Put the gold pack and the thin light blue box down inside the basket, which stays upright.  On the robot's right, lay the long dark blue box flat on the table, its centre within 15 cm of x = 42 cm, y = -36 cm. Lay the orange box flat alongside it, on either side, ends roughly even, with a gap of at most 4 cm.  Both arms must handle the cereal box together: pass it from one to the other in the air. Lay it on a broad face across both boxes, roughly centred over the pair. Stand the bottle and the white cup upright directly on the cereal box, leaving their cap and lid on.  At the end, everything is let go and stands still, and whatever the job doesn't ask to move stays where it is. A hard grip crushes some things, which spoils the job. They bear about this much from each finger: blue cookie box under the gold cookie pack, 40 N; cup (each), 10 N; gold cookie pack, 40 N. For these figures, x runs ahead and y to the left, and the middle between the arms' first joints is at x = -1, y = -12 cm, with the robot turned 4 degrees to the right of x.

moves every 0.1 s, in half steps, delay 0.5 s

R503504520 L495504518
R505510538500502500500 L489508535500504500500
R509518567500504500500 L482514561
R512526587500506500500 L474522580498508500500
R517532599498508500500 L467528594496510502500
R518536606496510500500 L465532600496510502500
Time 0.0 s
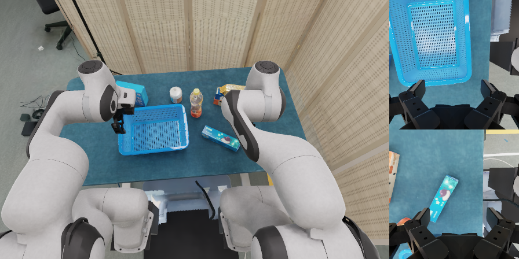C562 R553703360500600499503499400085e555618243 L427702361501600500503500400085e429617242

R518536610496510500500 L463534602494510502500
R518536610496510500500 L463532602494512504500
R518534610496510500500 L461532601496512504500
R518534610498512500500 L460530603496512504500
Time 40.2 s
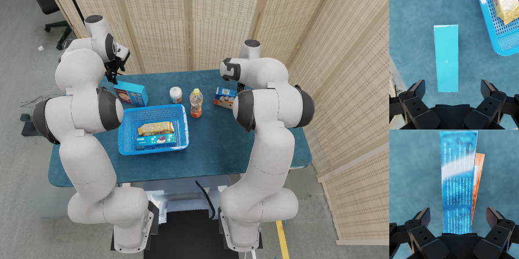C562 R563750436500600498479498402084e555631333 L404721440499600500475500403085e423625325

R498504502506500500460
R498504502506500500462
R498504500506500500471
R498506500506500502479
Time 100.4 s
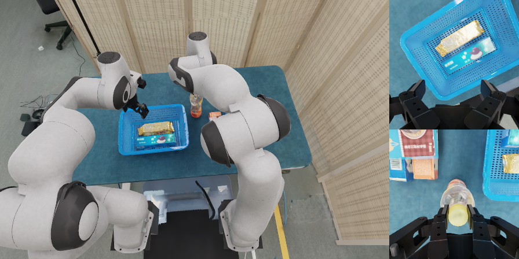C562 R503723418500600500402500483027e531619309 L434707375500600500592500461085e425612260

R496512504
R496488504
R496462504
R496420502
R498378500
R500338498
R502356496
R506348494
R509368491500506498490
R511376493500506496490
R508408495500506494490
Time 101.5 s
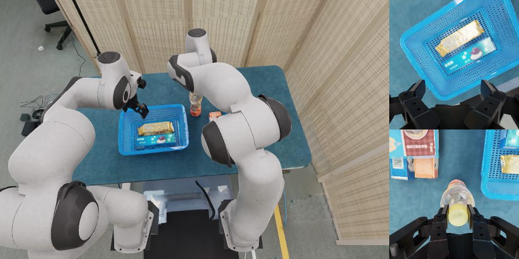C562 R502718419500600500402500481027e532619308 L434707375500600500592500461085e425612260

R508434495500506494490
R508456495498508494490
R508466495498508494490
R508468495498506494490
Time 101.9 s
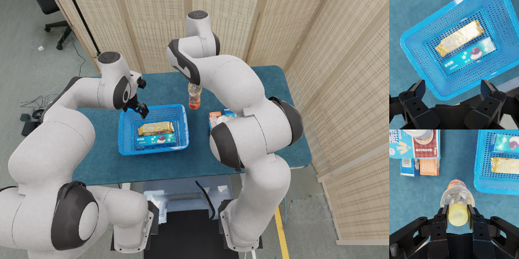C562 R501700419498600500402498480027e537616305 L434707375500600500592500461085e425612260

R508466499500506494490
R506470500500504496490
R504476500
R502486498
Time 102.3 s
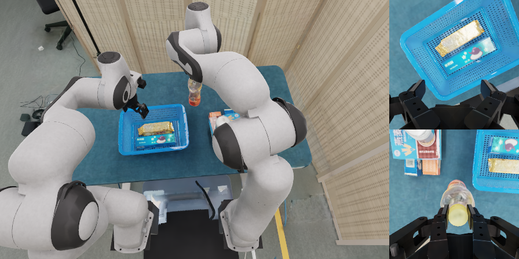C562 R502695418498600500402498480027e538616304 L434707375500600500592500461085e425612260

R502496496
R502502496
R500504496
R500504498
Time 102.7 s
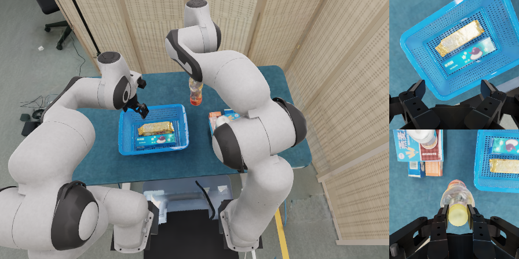C562 R502692418501600500402501482027e538616304 L434707375500600500592500461085e425612260

R500504498
R500504498
R500504498
R500504498
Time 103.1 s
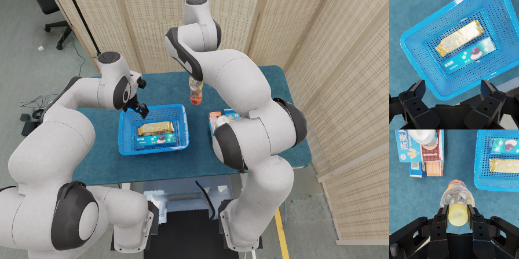C562 R503690418501600500402501482027e538615304 L434707375500600500592500461085e425612260

hold
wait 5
R520496495
R541496489
R565494483
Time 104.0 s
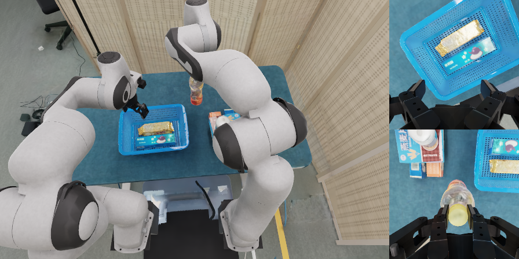C562 R503691418501600499402501483027e539615304 L434707375500600500592500461085e425612260

R580492478
R586490476
R588490474
R586492474
R584494476
R584496476504496504490
R582496478504496502490
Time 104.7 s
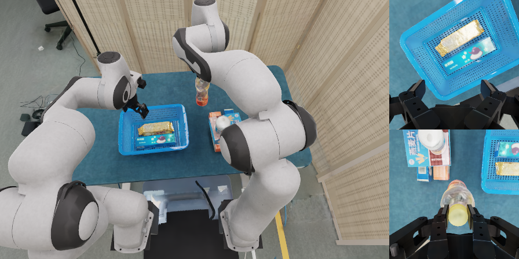C562 R511690416502600499401502484027e543614301 L434707375500600500592500461085e425612260

R582496476
R582496474
R580496474502496502490
R580496472502496504490
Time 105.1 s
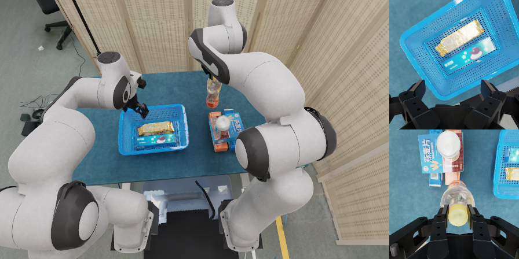C562 R525688412502600499401501484027e551612296 L434707375500600500592500461085e425612260

R579494466502496502490
R577494461
R562494446
R547496433500494502490
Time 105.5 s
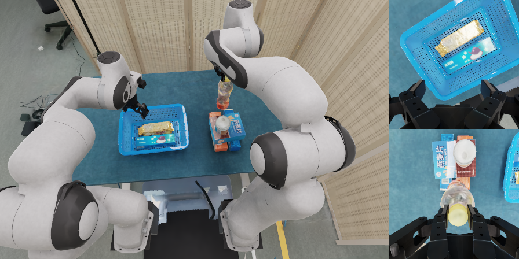C562 R538687408502600499401502485027e559611291 L434707375500600500592500461085e425612260

R523514425500494502490
R505530424
R496554442
R493570463
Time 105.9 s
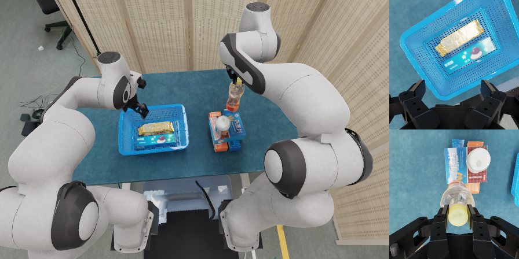C562 R549686404502600500401502485027e565611286 L434707375500600500592500461085e425612260

R495566486
R498556500
R502536506
R503522510
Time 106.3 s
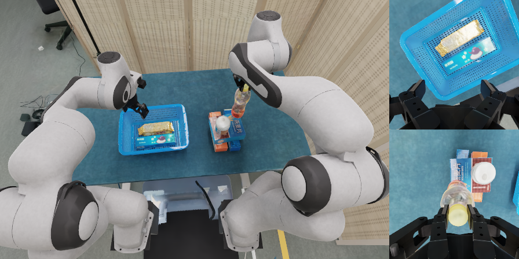C562 R555687395501600500401501483027e572612277 L434707375500600500592500461085e425612260

R505512512502504498540
R505510512502504498540
R507508513502504498540
R507510509500504498540
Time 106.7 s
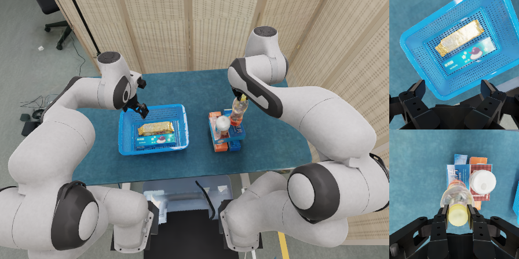C562 R553696389500600499402500481027e575613273 L434707375500600500592500461085e425612260

R508512507498504498539
R508514507498504498530
R506490506498504498521
R506466506498502498513
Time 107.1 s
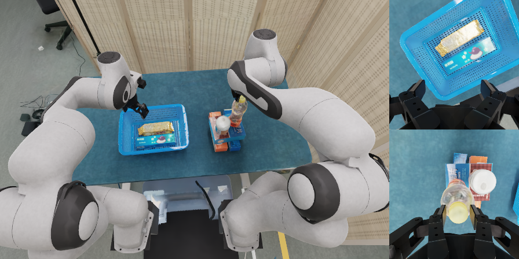C562 R553697389499600500402500481041e575613273 L434707375500600500592500461085e425612260

R504430504
R504402500
R502394496
R500398494
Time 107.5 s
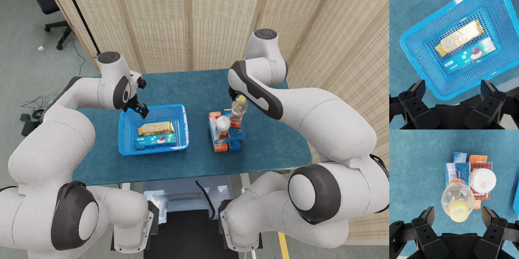C562 R553697389499600501402499482076e575613272 L434707375500600500592500461085e425612260

R499432492
R497464490494502502500
R495488490492500501500
R493498487492500501500
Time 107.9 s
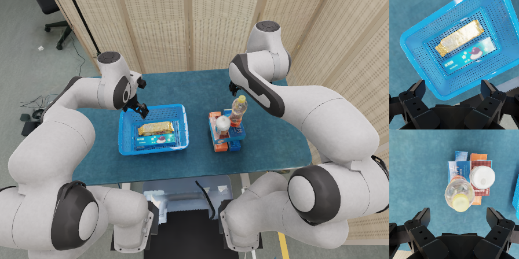C562 R554689391500600502402501482085e575613272 L434707375500600500592500461085e425612260

R493498489492500501500
R493498489492500501500
R494498494494500502500
R496496500
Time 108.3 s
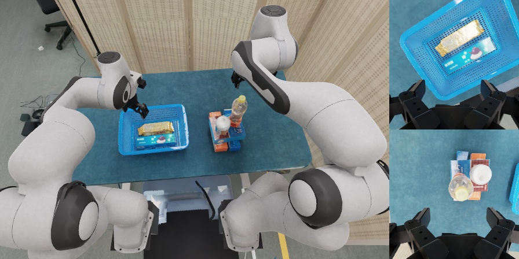C562 R555678391501600504402502483085e575613271 L434707375500600500592500461085e425612260

hold
hold
hold
hold
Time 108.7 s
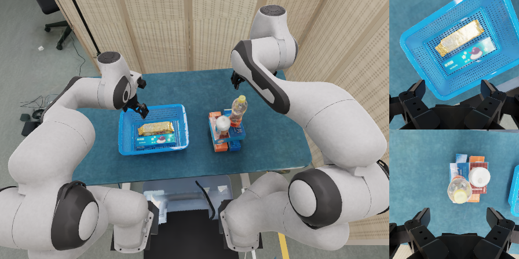C562 R554678390501600501402501483085e575613271 L434707375500600500592500461085e425612260

hold
hold
hold
hold
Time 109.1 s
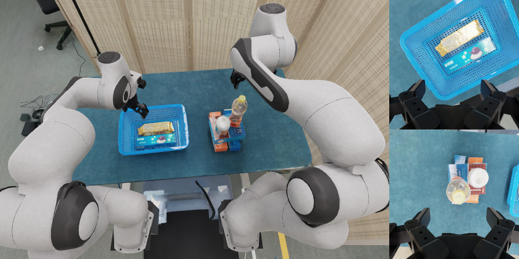C562 R554678390501600500401501483085e574613272 L434707375500600500592500461085e425612260

hold
hold
hold
hold
hold
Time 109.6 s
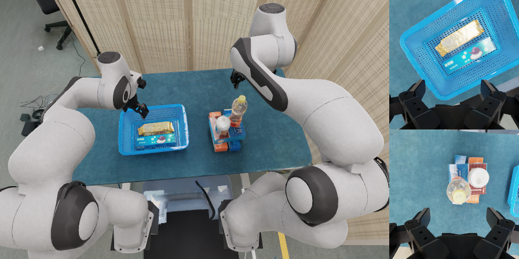C562 R554678390501600500401501483085e574612272 L434707375500600500592500461085e425612260

hold
hold
hold
hold
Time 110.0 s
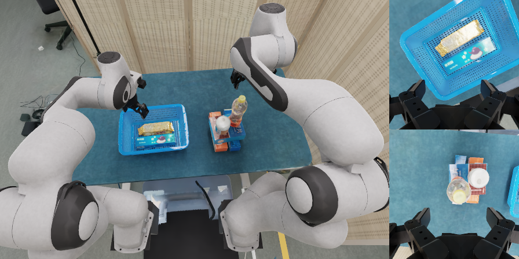C562 R554678390501600500402501482085e574612272 L434707375500600500592500461085e425612260

done
